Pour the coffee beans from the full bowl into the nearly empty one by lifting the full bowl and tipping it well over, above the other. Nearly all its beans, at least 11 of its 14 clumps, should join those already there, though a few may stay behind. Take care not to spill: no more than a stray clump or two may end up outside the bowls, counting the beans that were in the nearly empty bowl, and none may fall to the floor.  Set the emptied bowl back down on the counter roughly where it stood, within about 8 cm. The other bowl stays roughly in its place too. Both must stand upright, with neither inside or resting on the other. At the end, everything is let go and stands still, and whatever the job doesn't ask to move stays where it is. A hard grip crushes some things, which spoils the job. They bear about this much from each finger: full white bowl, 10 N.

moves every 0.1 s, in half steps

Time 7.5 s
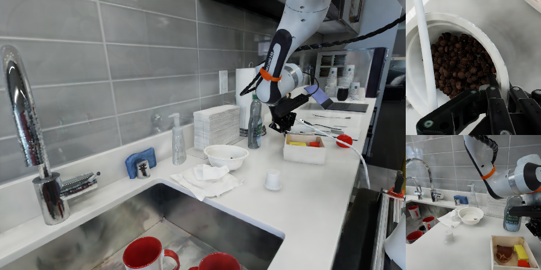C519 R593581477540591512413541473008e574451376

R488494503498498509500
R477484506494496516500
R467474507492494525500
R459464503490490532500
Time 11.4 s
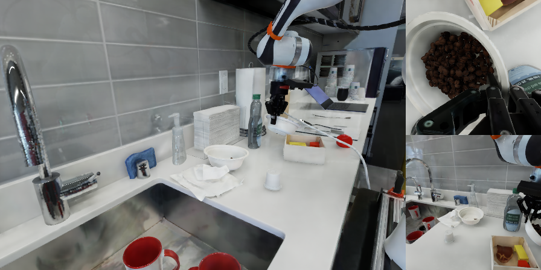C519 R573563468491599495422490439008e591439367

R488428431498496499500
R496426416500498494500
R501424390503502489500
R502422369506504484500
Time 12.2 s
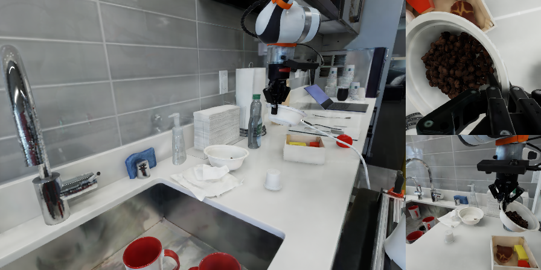C519 R565547442499600498420498440008e591425340

R409466353510510485500
R401470369510508489500
R391472386508506492500
R386474400505506495500
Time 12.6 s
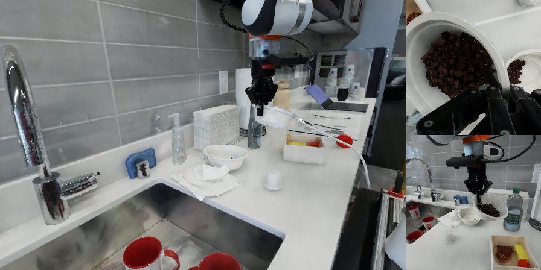C519 R544542419502600502419503441008e591422324

R379478410501506498500
R371480414497508503500
R365486420491508506500
R358486426489508511500
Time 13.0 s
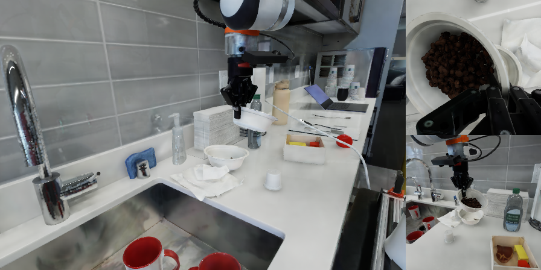C519 R523541406499600502419500441008e589422321

R349492439485508514500
R343500447482506517500
R346510460480506518500
R352518473479506520500
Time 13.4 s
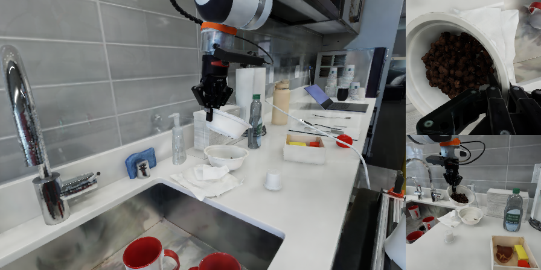C519 R502540397489599495420488441008e585423325

R378520487482506517500
R401520495485506512500
R436514503489504507500
R459506503493502504500
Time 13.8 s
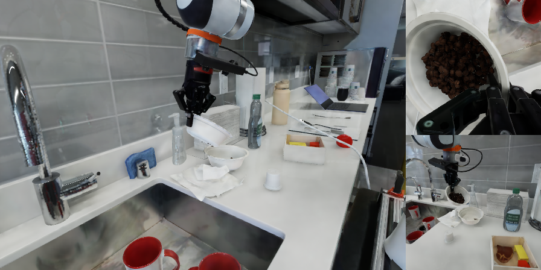C519 R490543395482598489420479444008e580425332

R476500502
R484496500
R485494500
R487494499
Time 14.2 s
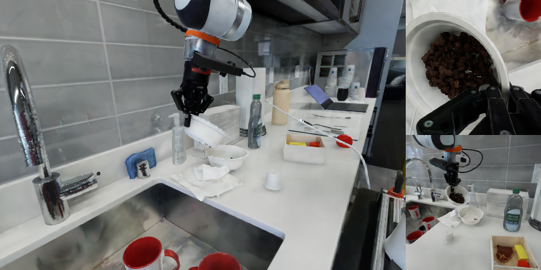C519 R488543396481598488420478444008e579425333

R489496499
R493500498
R499500498
hold
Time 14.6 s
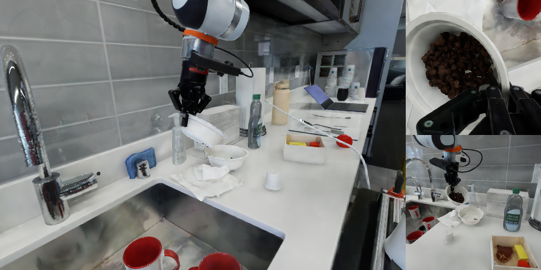C519 R486543396481597488420477444008e579425334

R504500499
R504498499
R503498497
hold
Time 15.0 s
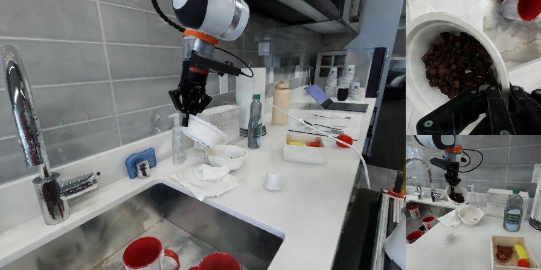C519 R487543396481597487420477444008e579426334

hold
hold
hold
hold
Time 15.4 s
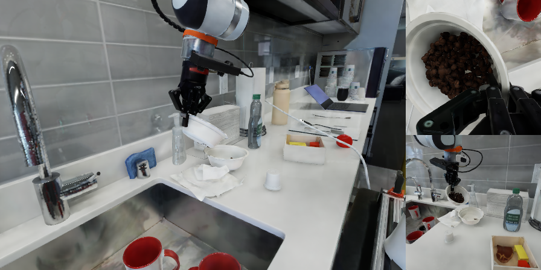C519 R487543396482597487420477445008e579426334

hold
R505496503497502505500
R507492504493502512500
R510488508486500525500
R515486510482498534500
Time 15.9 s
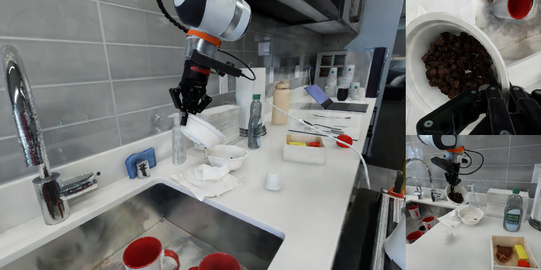C519 R486542396474595482420468449008e579426334

R527484517479496539500
R536484519480496541500
R544482523478498543500
R547482527478500543500
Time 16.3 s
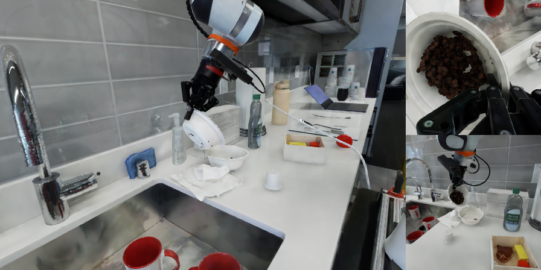C519 R488540399457586471427448455008e581426336

R548482531480504543500
R544486534480506543500
R542490534481510544500
R541494537481512544500
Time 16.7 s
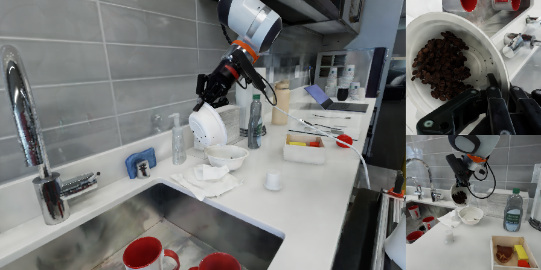C519 R494535404438569463440428466008e584426339

R543500538481514544500
R545502538482514542500
R549502535483514544500
R550502532483514544500
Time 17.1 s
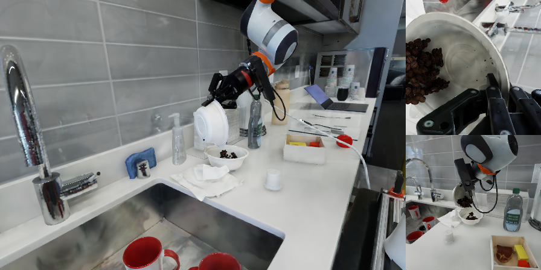C519 R500533410422549462455413480008e586428346

R553506529483514546500
R555508527485512545500
R547514522488508539500
R538516519490506532500
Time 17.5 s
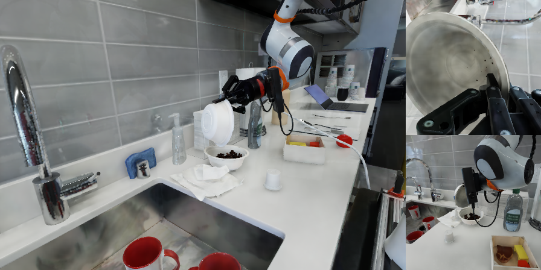C519 R508531414410525463477403492008e588431355

R522514513495504520500
R509512510501502512500
R502508506503500505500
R501506504
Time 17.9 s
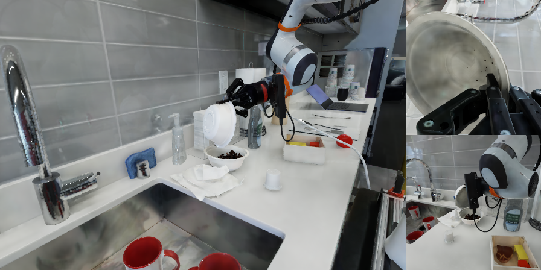C519 R510532415409518463482402495008e589433359

R501506502
R502508501
R502510499
R502510499
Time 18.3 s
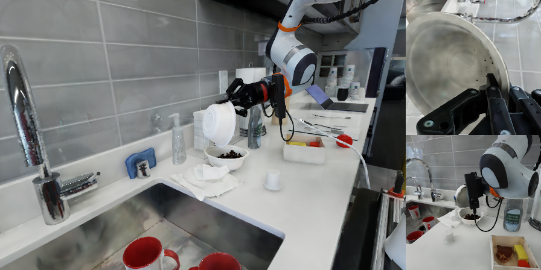C519 R510532415409518463483402493008e589433359

R502508501
R502504501
hold
hold
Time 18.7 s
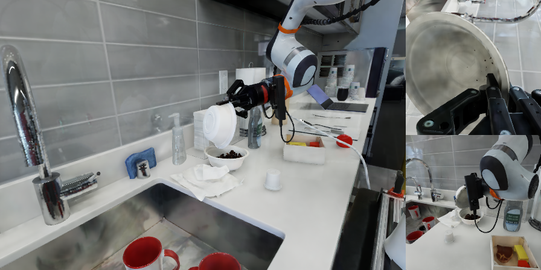C519 R510533415409518463484402493008e589434360

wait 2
R499500496502500493500
R500500494505498486500
R507498486513494472500
R512494476518490458500
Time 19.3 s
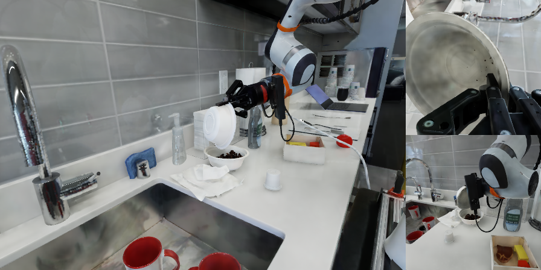C519 R510534415410523463479403490008e589433357

R529490467523486440500
R540486464528484428500
R562488467533486423500
R578490475537486422500
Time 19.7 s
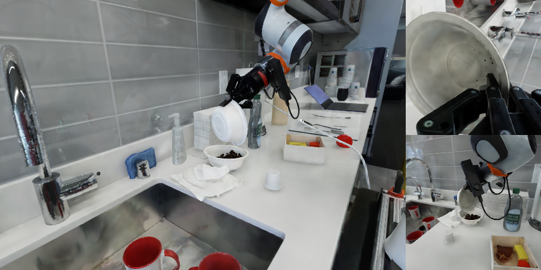C519 R514534414423551461456414476008e589428347

R602498487539490423500
R617506497540492425500
R634514514540492427500
R643520524541494429500
